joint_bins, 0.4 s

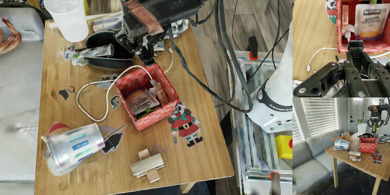R joints 3 -17 -3 -127 7 104 59, 437 28 144, -10 15 -98, 87 50 -1, 22. Camera 414 391 625, 3 -45 -89, -100 -6 0

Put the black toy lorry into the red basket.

133 135 132 132 140 127 130 0
